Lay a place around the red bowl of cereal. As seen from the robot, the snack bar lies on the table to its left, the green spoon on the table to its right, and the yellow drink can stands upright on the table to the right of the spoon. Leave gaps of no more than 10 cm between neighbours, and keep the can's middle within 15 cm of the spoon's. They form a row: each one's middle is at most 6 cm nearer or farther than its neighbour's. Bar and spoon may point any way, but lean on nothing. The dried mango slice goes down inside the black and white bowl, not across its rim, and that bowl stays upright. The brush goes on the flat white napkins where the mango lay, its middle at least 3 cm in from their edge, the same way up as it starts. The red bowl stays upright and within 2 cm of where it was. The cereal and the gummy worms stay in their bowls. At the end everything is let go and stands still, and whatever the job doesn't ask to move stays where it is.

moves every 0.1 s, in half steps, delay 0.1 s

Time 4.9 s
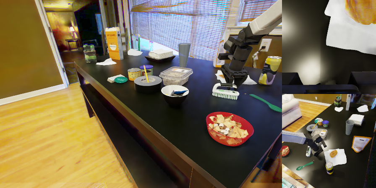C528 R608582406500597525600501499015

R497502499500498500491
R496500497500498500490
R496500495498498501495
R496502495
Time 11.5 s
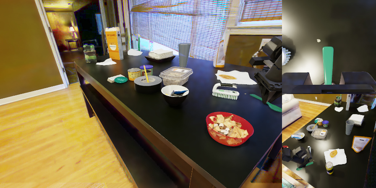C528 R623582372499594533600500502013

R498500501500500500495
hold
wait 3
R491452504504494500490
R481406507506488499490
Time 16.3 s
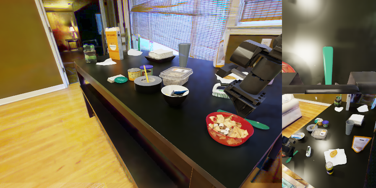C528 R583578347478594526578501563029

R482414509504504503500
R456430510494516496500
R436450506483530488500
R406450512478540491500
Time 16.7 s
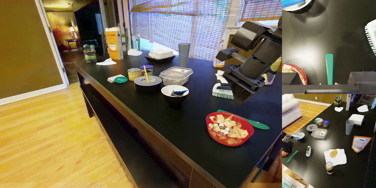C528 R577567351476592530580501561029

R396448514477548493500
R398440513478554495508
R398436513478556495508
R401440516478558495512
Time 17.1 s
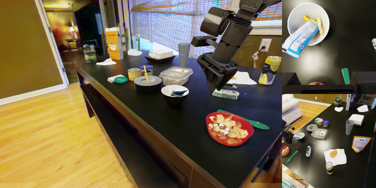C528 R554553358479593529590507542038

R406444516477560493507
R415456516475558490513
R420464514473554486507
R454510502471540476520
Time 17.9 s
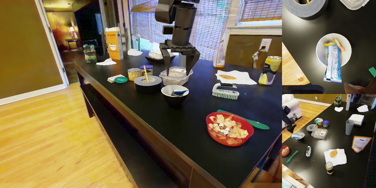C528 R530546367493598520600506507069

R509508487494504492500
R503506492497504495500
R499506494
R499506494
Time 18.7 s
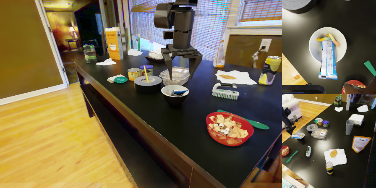C528 R532548364499599516600500504069

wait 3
R499528512
R497560521501498502500
R495582522
R495594518
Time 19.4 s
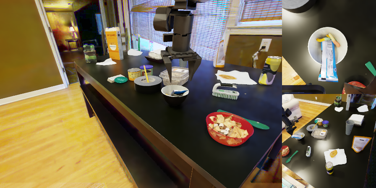C528 R531551365500599516600500504069

R493580519
R493560519503496505500
R492536520503496507500
R494522516503496505500
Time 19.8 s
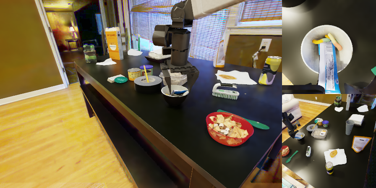C528 R531562365500599515600499504069

R498516514502496504500
R503516512
R504516509
R504516509
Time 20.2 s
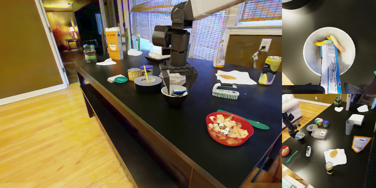C528 R530562366499599517600500505069

R506516508500496500493
R506512504498498501493
R503506501498498501487
R499500498498500501487
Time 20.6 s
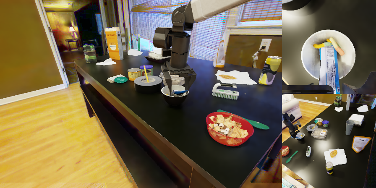C528 R531564367499599517600500506055

R496498497499500503487
R496498497499500503487
R496498497499500503493
R496498497500500500487
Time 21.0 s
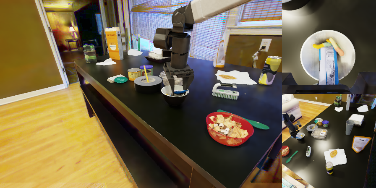C528 R531564367499599517600500506039

R499498498500500500493
R499498498500500500493
R499498498500500500493
hold
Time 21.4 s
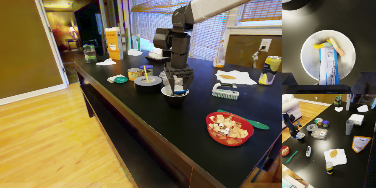C528 R531564367499599517600500506038

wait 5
R499464479
R498428459501502502490
R501390455504502503490
R499354452504502505490
R506360439521488508490
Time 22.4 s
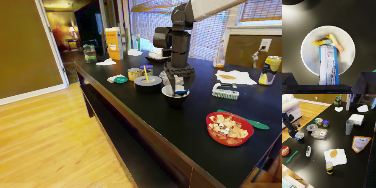C528 R531559362501599515600498507038

R518384427536474510490
R538438393549464510490
R531482383558456514490
R515510388565454524490
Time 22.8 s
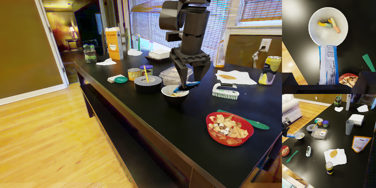C528 R539550342496596528597497524038

R497512402569456533490
R484502410569460547490
R475494410566464555490
R473500411558468561490
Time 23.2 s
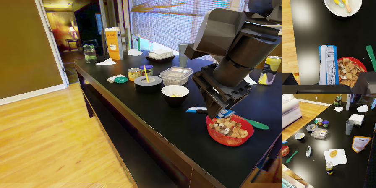C528 R547560319477585548585493552038

R472510409551472564490
R470544448537488549490
R467572482524500535490
R457554512514510529490
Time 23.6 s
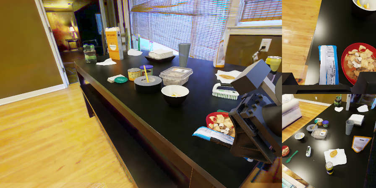C528 R550570305457571555574493567038

R462536514508510525490
R459504511504508527490
R458494509500508527490
R469498510501506520490
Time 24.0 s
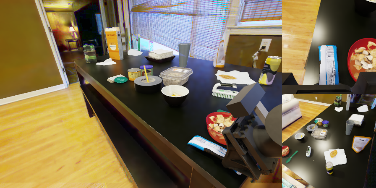C528 R546579306453566558575496566038

R484504512502506513490
R490502511502506508490
R492498511502506508490
R492494511502506508490
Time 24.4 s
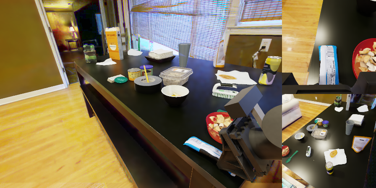C528 R545580306451565558576499565038

R494494512503506505490
R496494511502506504490
R497496512502506504490
R498496510502504504490
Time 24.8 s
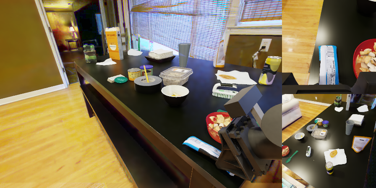C528 R544580307451565558576500565038

R496496506
R499496503
hold
hold
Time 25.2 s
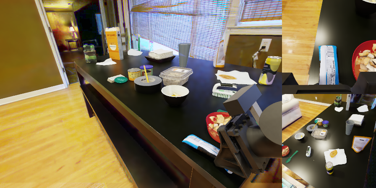C528 R544580307451564559577500564038

hold
hold
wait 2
R497498499500500500516
R497498499500500500516
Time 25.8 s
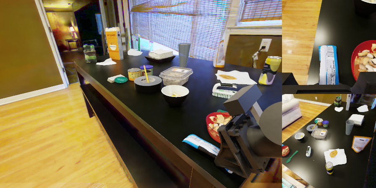C528 R544580307451564559577500564040

R497498499500500500513
hold
hold
hold
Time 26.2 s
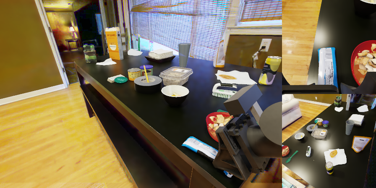C528 R544580308451564560577500563053

hold
R489468496500500504500
R480436496499500507500
R482408495499500507500
R485392496499500507500
R514390524498500501500
R546396555499502489500
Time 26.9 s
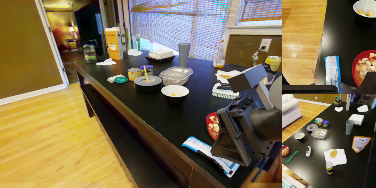C528 R540564307446560559577507563053

R582442598498504483500
R599486619497500479500
R608520623493496477500
R607534617492490475500
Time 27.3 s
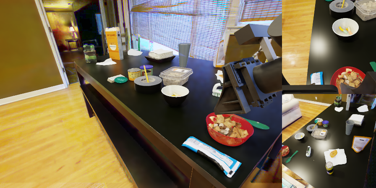C528 R554555329456562566586506551053

R585516612492486484500
R565498613494482492500
R553494621493480495505
R547496626493480495505
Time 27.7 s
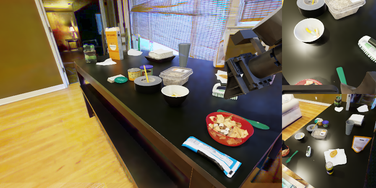C528 R572557352468568566591501542055

R543494630493478495505
R539486637495478498500
R547486630496480500500
R555494624490482498500
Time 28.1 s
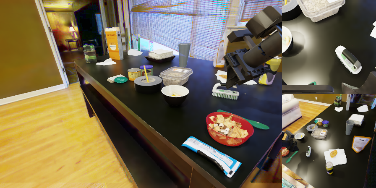C528 R584559372474573563592500538058

R559500623490482498505
R561500624488484499505
R565502622488488497505
R567502621488490497500
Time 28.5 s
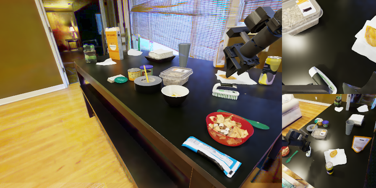C528 R599558399478576561594500534063

R568506618487492495500
R571510615485494496500
R571512610483496497500
R572514608480498501500
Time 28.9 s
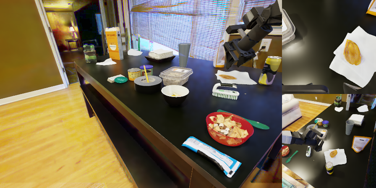C528 R613557423483577561596498530064

R563526603479498501506
R551538597479496501506
R528560558479492501507
R508578521481490502500
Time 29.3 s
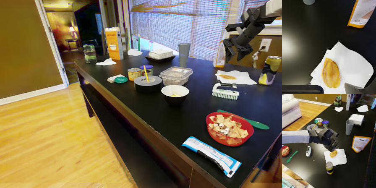C528 R625558447487578561597497524071

R492568484481488502500
R487548482486488502500
R488524488491490504500
R488516493495490504500
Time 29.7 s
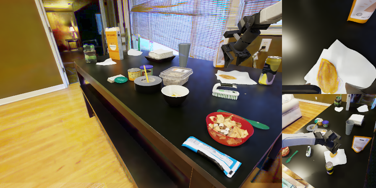C528 R625564445487581557597498525073

R488516493495490504500
R488516493495490504500
R489516492495492503500
R494516492495494503500
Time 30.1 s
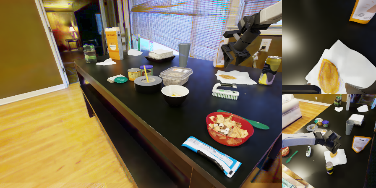C528 R624564445484581556596500527073

R497512493496496500500
R499504498
hold
R500494504
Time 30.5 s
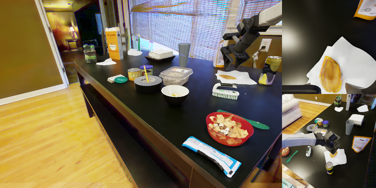C528 R623567444483583553596501529073

R500494504
R500496504
R500496504
R500496504
hold
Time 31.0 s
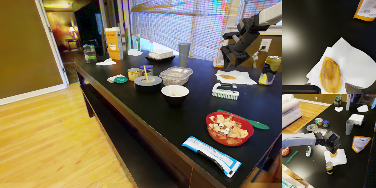C528 R624566444483582554596501529073

hold
hold
R498526523
R493548546
R493570541
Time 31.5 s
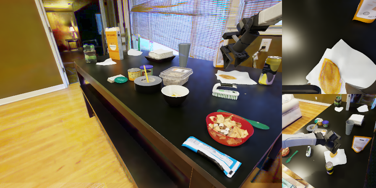C528 R624567449483581556596500529073

R494584516494502501500
R496570495494502501500
R496548502
R495520509
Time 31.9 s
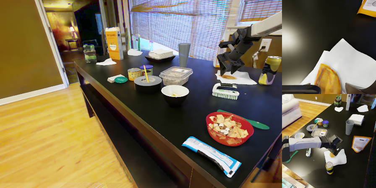C528 R624579450483584552596501529073

R495512509
R495514503
R496514500
R496516497
